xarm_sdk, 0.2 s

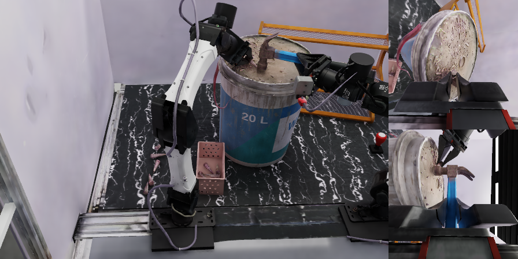R 224 -37 424, 66 75 4, -2 -4 100, 25. L 303 96 392, 69 -44 -57, 23 -61 76, 14. Camera -738 297 997, 76 -3 -65, -4 -100 0
right.set_servo_cartesian([223.9, -37.2, 424.2, 87.6, -0.3, 139.0])
right.set_gripper_position(229)
left.set_servo_cartesian([303.3, 96.5, 391.6, 127.0, -18.7, 44.0])
left.set_gripper_position(132)

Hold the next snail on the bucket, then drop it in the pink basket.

right.set_servo_cartesian([228.9, -37.6, 470.0, 81.1, -3.4, 139.7])
right.set_gripper_position(0)
left.set_servo_cartesian([301.4, 98.9, 391.9, 127.6, -18.9, 43.9])
left.set_gripper_position(0)
